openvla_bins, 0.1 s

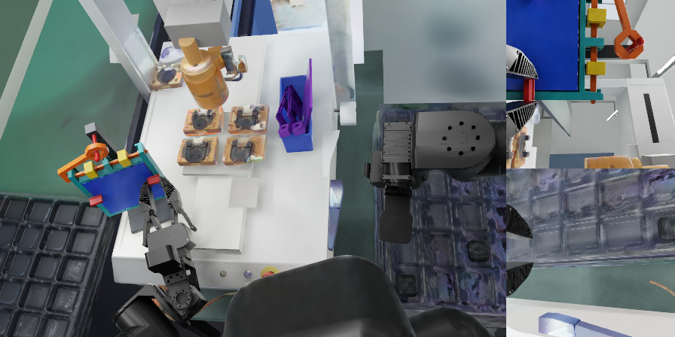R 269 26 959, 25 19 95, -96 -5 26, 26. L -193 34 1004, -31 -90 32, 95 -33 0, 25. Camera 967, -18 -47 -86

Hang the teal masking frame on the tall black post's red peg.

128 128 128 128 128 128 70 128 129 129 128 128 128 0
